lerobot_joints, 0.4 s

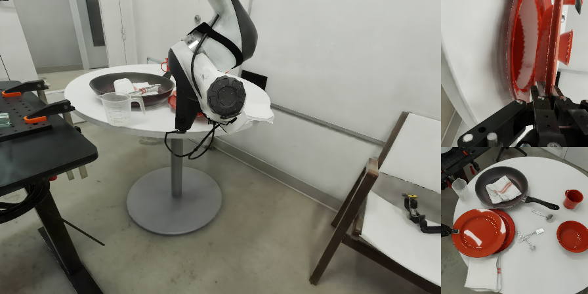R joints -72 58 26 -97 54 122 -52, 547 -318 77, 64 65 -41, 28 29 91, 5. Camera 29 -756 340, 69 50 -53, 64 -76 11
{"j1.pos": -72.3, "j2.pos": 57.8, "j3.pos": 26.2, "j4.pos": -97.3, "j5.pos": 53.7, "j6.pos": 122.4, "j7.pos": -52.2, "grip.pos": 6}

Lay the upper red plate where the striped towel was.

{"j1.pos": -73.9, "j2.pos": 57.8, "j3.pos": 27.4, "j4.pos": -96.2, "j5.pos": 53.5, "j6.pos": 118.4, "j7.pos": -51.5, "grip.pos": 0}
